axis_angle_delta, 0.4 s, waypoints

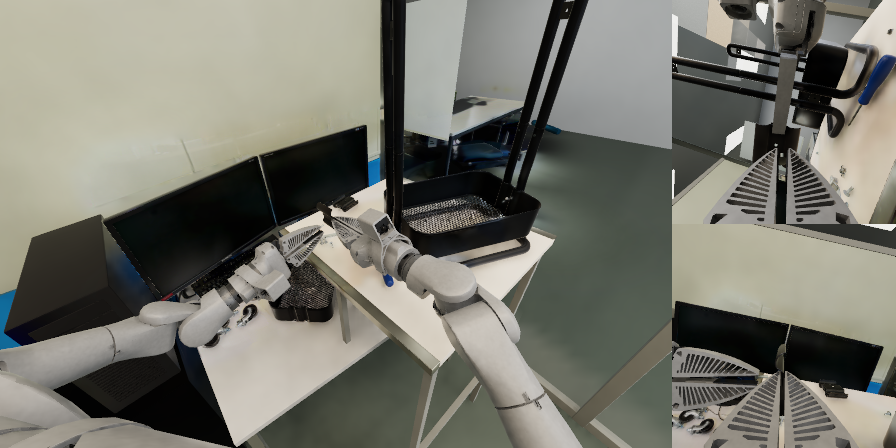R 592 182 154, 69 72 -11, 72 -66 22, 2. L 577 235 132, 80 -59 14, -3 -28 -96, 10. Base. Head 13 36. Camera 46 35 547, 79 22 -58, 20 -98 -9

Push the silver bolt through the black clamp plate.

right position: 0.0 0.2 0.0; rotation: 0.24 -0.79 0.57 0.7; gripper: 0.0
left position: -0.3 0.7 1.0; rotation: 0.38 -0.90 0.23 7.9; gripper: 0.5
base: 0.0 0.0 0.0
